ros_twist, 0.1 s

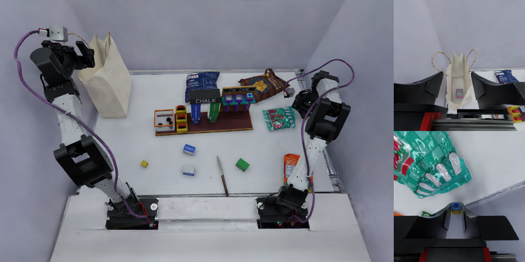R 440 -501 34, 10 10 -99, 86 -50 4, 24. L 488 466 404, 100 -4 0, -4 -100 0, 74. Camera -171 40 954, 49 0 -87, -1 -100 0

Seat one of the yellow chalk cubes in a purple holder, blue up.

right_twist: {linear: {x: 0.007, y: 0.086, z: 0.134}, angular: {x: -0.16, y: -0.49, z: -0.33}}
right_gripper: {position: 0.009}
left_twist: {linear: {x: 0.000, y: 0.000, z: 0.000}, angular: {x: 0.00, y: 0.00, z: 0.00}}
left_gripper: {position: 0.074}
